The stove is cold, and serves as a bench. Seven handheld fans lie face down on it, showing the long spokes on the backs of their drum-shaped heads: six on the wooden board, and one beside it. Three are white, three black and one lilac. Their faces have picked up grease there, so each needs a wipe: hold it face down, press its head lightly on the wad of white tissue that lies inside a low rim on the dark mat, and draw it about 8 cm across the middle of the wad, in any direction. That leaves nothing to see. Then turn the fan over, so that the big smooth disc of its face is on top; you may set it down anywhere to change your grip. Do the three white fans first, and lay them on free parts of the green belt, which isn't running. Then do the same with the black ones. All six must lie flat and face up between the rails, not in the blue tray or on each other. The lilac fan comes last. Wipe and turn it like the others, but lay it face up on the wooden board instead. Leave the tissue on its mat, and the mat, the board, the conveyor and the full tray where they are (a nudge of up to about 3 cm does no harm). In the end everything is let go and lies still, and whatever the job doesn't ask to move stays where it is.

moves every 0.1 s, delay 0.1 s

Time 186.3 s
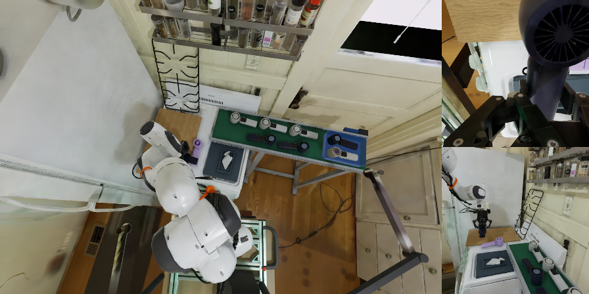C572 R456754310530594487532503595039e485624231

R561490485501500496490
R561491485502500496490
R561491485502500496490
R561491485502500496490
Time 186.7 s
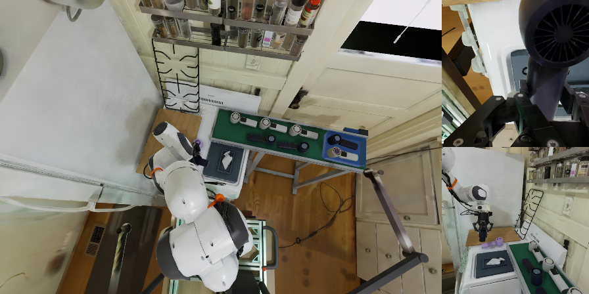C572 R469754307532593485535503594039e488623227

R559491485501500496490
R559491485501500496490
R559491485501500496490
R559492485501500496490
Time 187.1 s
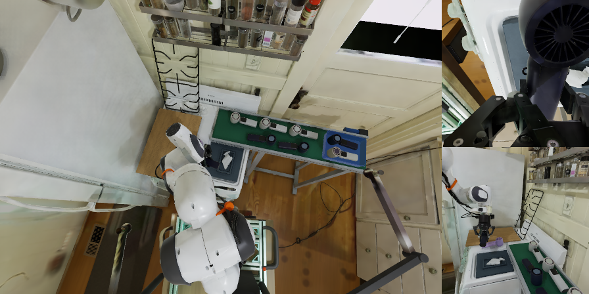C572 R483754305535592482539503592039e491622224

R559492484501500496490
R558492484501500496490
R557492484501500496490
R556497484501500496490
